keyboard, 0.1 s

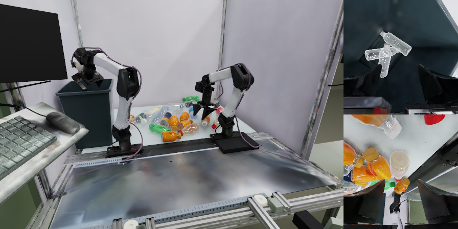R 173 494 1208, -13 99 -4, 56 4 -83, 76. L -477 283 1143, -40 69 60, 60 -30 74, 85. Camera 608, -1 37 93, 100 2 0

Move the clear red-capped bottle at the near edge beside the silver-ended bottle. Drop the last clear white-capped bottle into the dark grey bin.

R> a12 r1 s7 e2 j1 x1 L> d5 r10 w7 e1 j2
